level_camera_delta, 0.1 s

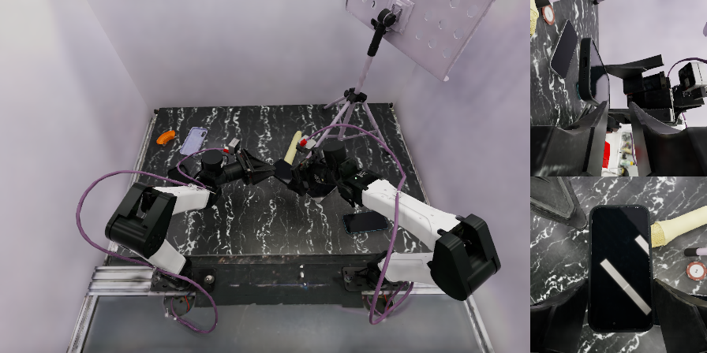R 88 707 413, -67 56 49, 66 14 74, 75. L 0 680 431, 90 12 42, 10 -99 6, 25. Camera 851, -2 86 51, 100 2 0

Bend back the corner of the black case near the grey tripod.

R500500500500500500459 L500502500500499500499
